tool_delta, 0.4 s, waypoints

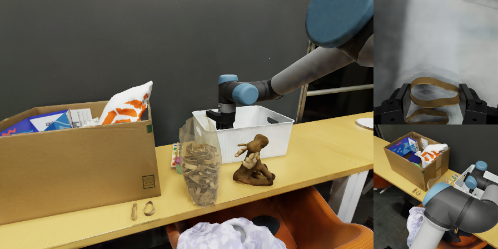R 163 375 761, 0 100 1, -39 -1 92, 47. Camera 420, -1 34 94, 100 4 0

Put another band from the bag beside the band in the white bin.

R500499507500500500460
